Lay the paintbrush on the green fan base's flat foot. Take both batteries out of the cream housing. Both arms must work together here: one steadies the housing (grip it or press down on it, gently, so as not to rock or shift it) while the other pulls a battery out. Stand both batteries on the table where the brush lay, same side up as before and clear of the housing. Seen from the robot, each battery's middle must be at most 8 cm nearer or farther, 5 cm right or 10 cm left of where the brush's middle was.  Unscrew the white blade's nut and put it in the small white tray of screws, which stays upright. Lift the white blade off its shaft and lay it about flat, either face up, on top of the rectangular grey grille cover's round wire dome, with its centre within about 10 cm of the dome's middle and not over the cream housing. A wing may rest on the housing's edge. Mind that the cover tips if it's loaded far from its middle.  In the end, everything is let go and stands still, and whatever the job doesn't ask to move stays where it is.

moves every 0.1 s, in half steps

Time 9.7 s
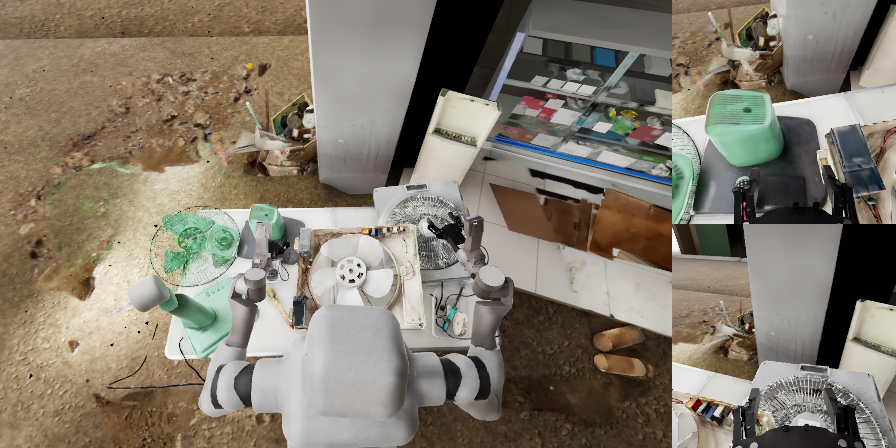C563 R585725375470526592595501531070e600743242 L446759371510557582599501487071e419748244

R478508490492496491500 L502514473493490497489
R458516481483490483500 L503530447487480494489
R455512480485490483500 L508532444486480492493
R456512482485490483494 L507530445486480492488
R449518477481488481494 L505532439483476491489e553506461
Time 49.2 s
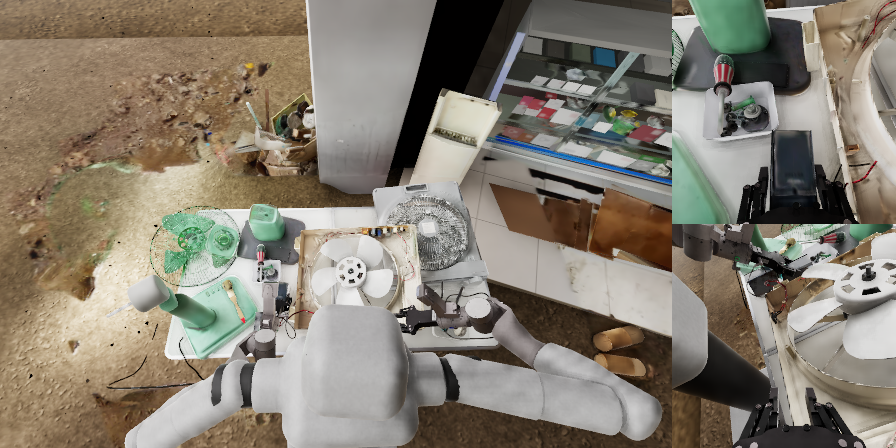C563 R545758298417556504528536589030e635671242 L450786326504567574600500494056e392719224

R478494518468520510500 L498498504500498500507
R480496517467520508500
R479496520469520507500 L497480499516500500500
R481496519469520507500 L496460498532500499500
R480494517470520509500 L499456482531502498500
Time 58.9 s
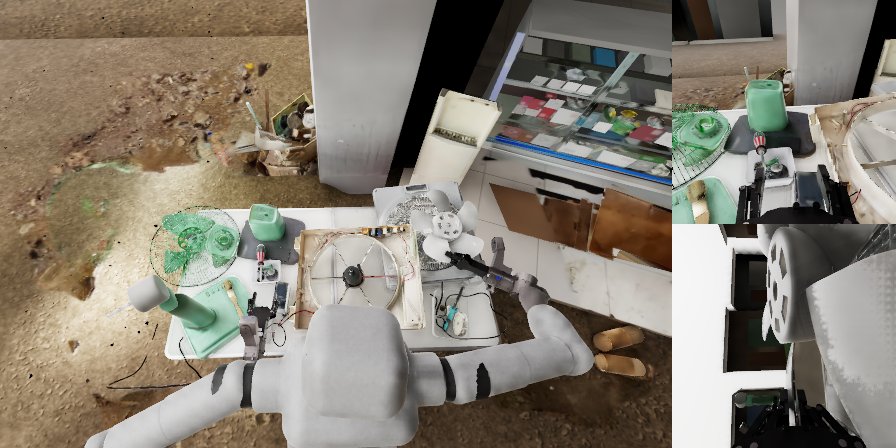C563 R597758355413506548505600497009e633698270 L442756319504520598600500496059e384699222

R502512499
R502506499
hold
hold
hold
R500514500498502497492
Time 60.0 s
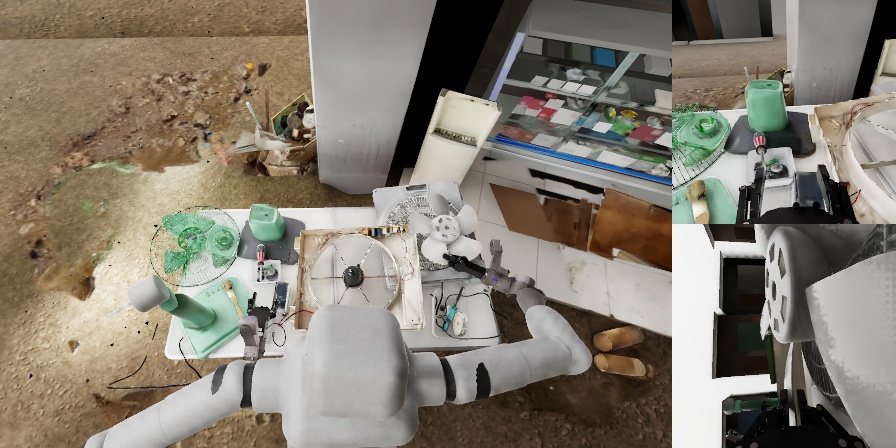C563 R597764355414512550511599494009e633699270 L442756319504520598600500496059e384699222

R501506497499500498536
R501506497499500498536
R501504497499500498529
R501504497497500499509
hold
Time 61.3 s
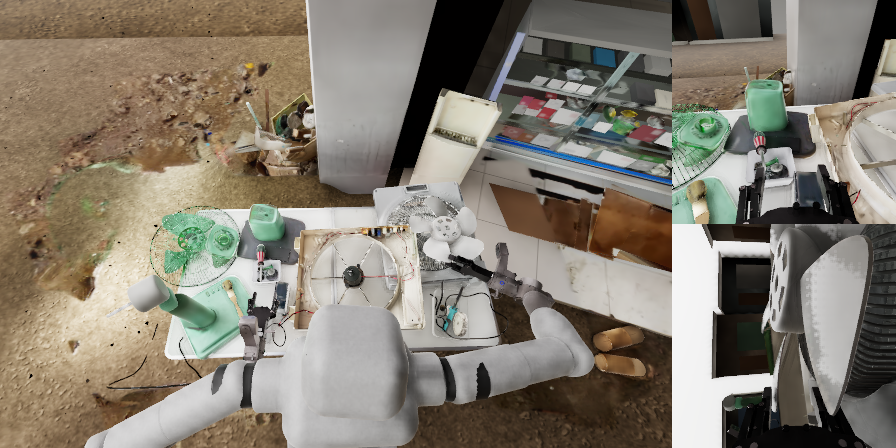C563 R603764351414513550511599493044e634697268 L442756319504520598600500496059e384699222

R555474467502508499500
R537478476500506500500
R535456469500514500500
R543424463500524500500
R533448469499516498500
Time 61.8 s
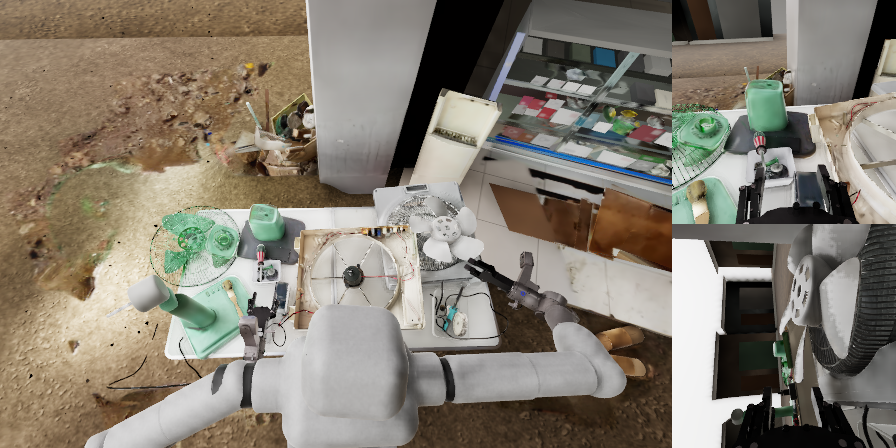C563 R614752344422513561510599492044e636685259 L442756319504520598600500496059e384699222

R508484486
R495500499
hold
hold
hold
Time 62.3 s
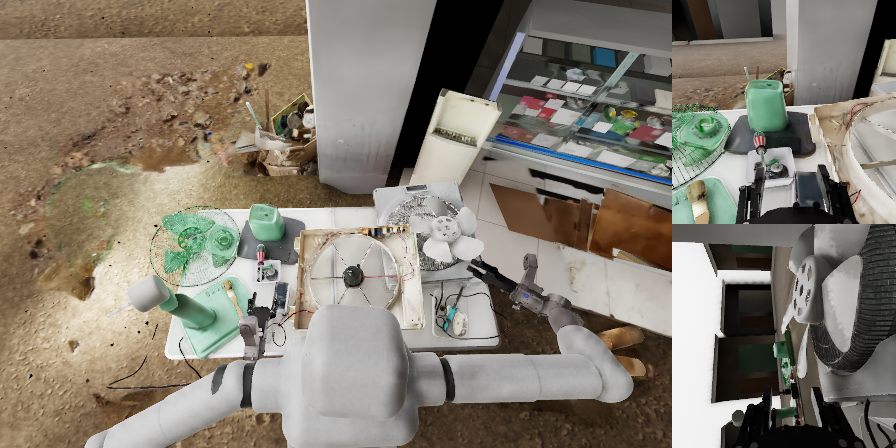C563 R614751343422513561510599491044e636683257 L442756319504520598600500496059e384699222

hold
hold
hold
hold
hold
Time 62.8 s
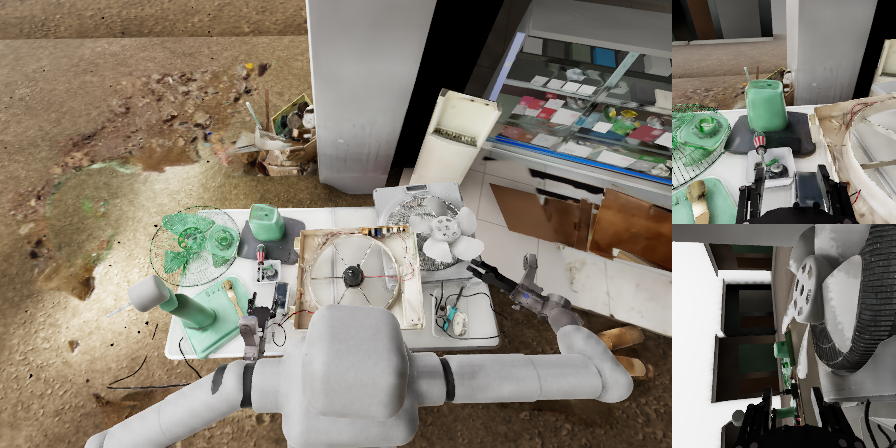C563 R614751343422513561510599491044e636683257 L442756319504520598600500496059e384699222

hold
hold
hold
hold
hold
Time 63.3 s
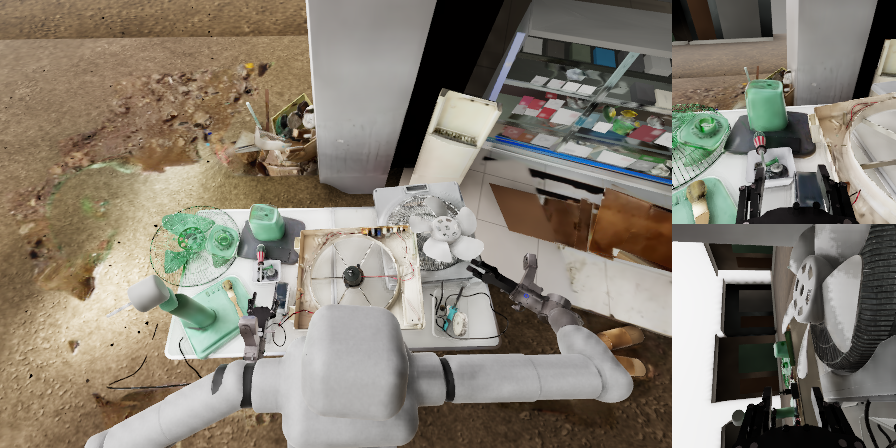C563 R614751343422513561510599491044e636683257 L442756319504520598600500496059e384699222

done
